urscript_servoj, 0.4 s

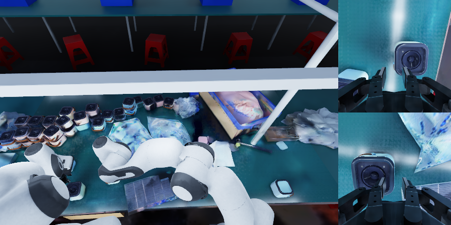R joints 45 41 17 -90 -14 127 14, 357 296 102, -1 -2 -100, 14 -99 2, 30. L joints 16 -9 24 -155 7 147 73, 313 555 142, 0 0 -100, -99 -11 0, 30. Camera -61 11 1114, 65 -4 -76, -5 -100 1
servoj([0.7833, 0.7214, 0.3051, -1.5651, -0.2492, 2.2235, 0.2489]) # right
rq_move(165) # right
servoj([0.2776, -0.1515, 0.4251, -2.7038, 0.1181, 2.5618, 1.2724]) # left
rq_move(165) # left

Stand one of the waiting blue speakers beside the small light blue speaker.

servoj([0.7929, 0.7460, 0.2927, -1.5637, -0.2620, 2.2667, 0.2730]) # right
rq_move(164) # right
